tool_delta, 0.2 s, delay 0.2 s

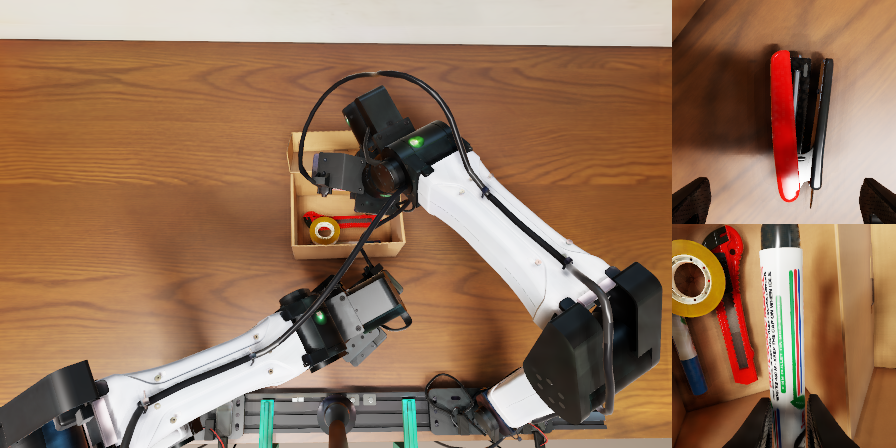R 68 650 289, -14 95 27, 7 -26 96, 15. L 49 716 87, 24 95 21, 65 0 -76, 70. Camera 788, 3 94 33, 100 -3 0

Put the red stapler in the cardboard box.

R515504504497504487485 L500500499500500500501
